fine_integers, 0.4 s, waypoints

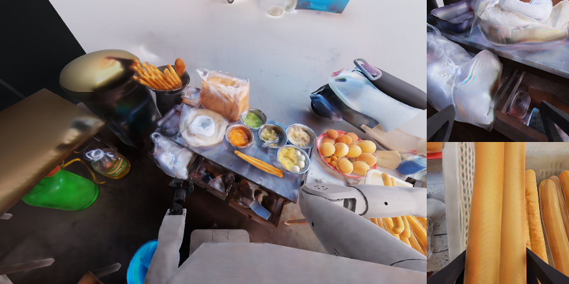R 289 -781 274, 18 -24 -95, -57 -81 9, 53. L 447 243 116, 94 0 -34, 0 -100 0, 89. Base. Camera 161 60 994, 53 0 -85, 0 -100 0
28857,-78096,27396,28114,-8706,3679,5270,44705,24338,11559,-25700,-38,-18065,8882,0,0,0

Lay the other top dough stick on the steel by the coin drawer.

28519,-77565,30357,27009,-6851,4920,5098,44717,24354,11645,-25719,47,-18149,8882,0,0,3
